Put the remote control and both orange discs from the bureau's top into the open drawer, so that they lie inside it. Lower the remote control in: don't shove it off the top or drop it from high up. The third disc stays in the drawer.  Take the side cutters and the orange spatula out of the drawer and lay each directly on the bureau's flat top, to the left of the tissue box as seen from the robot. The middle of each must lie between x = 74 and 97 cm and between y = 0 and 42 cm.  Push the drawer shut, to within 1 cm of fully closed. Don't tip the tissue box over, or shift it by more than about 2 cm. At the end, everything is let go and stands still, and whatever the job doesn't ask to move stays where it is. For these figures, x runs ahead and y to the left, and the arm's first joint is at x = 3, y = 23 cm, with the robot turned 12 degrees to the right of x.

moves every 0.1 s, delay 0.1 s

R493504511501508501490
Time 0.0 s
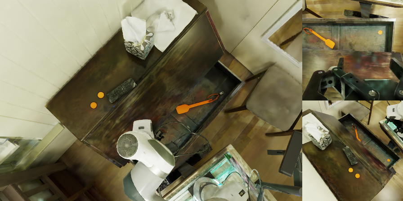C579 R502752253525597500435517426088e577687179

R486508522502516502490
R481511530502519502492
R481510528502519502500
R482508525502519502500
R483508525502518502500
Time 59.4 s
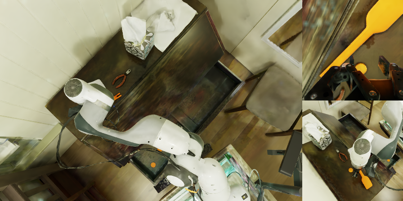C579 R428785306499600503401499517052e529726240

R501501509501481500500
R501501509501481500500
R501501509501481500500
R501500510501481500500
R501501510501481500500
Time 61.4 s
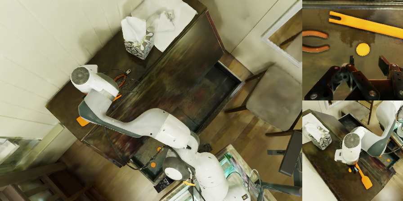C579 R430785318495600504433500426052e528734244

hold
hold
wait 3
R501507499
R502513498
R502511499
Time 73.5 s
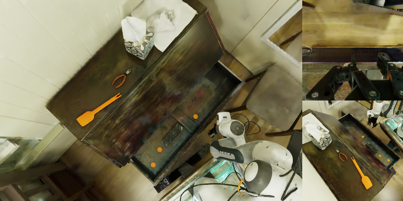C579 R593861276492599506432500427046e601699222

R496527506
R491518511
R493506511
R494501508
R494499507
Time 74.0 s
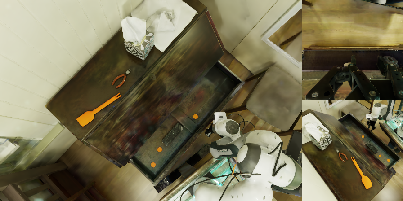C579 R590871278492599506432500426046e600707235

R492499508
R489498510
R487498512
R486498514
R485499515
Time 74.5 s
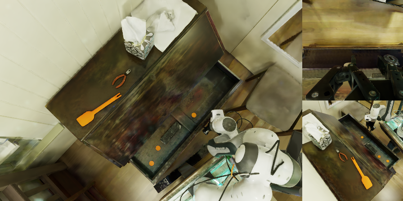C579 R586871282493600506432499426046e598707237

R480498520502500502500
R475498524503500503500
R473498526504500504500
R473498526504500504500
R473498526504500504500
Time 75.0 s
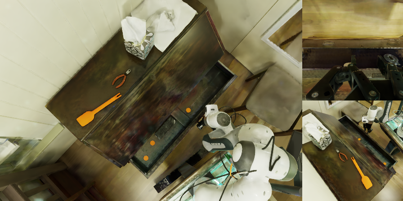C579 R576871291489599509432499426046e597709240

R474497525505500505500
R474497526505500505500
R474497525505500505500
R474498526504500504500
R473497526505500504500
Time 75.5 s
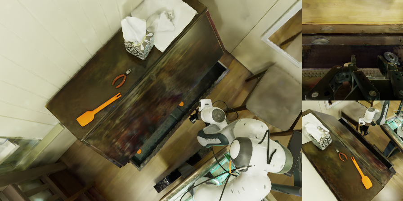C579 R566871301482597515432499426046e596713244

R473497526505500505500
R474497526505500505500
R484498517503500503500
R486498515502500502500
R487497513502500502500
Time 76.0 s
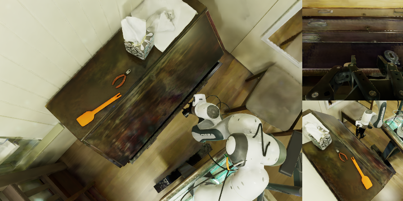C579 R553870312475594522432500426046e594718249

R484497516502500502500
R487497513
R490497511
R493498508
R493498509
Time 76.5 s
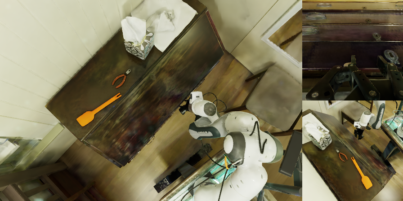C579 R548870317474594523432499426046e592720251

R491498510
R492498509
R493498508
R493498508
R494498507
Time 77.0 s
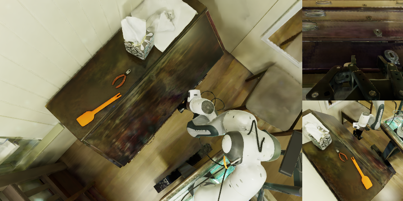C579 R546870319474594523432499426046e591721252

R494497507
R494496507
R494496507
R494496507
R494496507
R494496507
R494496507
R494496507
R500491501501500501540
R507486495501500501540
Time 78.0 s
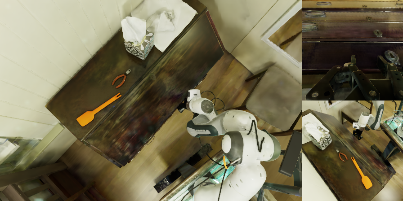C579 R546870319474594523432499426047e592720251

R515475488501500501539
R522471481500500500531
R521472482500500500522
R517476485500499500514
R507487491500499500505
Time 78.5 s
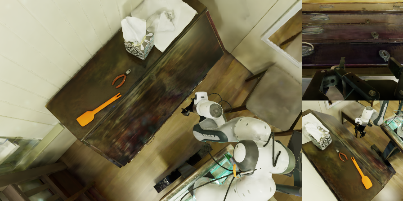C579 R553859314473593524432499427085e599713242

R503495496
hold
hold
R503499501
R502499500
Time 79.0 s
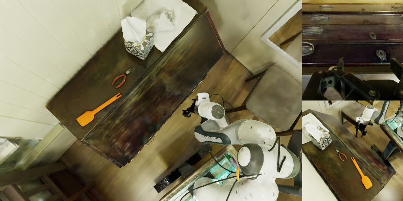C579 R554857312473593524432499426088e601710239

hold
hold
hold
hold
hold
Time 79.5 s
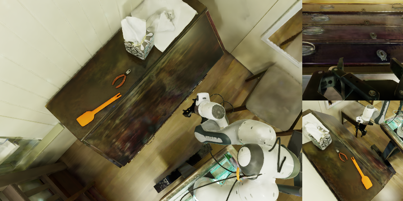C579 R555857312473593524432500426088e601710239

hold
hold
hold
hold
hold
